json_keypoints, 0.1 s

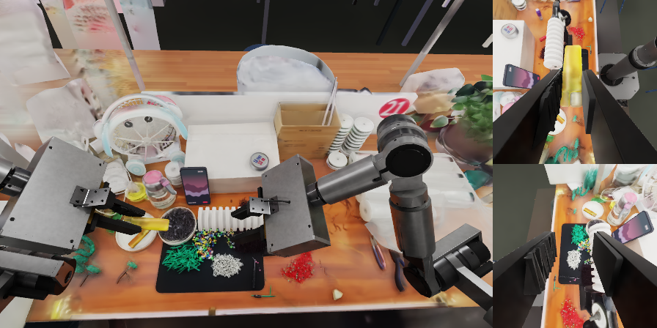R 348 38 295, -1 67 -74, 100 0 -2, 38. L 349 231 331, -1 -58 -82, -100 1 1, 20. Camera 186 50 749, 56 -5 -83, -3 -100 3
{"right": {"points": [349.8, -42.2, 384.2, 319.2, 38.5, 296.0, 377.4, 38.4, 294.9]}, "left": {"points": [349.9, 300.4, 429.2, 329.1, 231.2, 331.3, 368.8, 231.0, 331.1]}}

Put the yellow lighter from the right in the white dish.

{"right": {"points": [350.0, -42.6, 384.6, 319.3, 38.2, 296.3, 377.7, 38.1, 295.2]}, "left": {"points": [351.5, 301.1, 424.8, 337.1, 230.1, 328.2, 364.6, 230.4, 327.8]}}
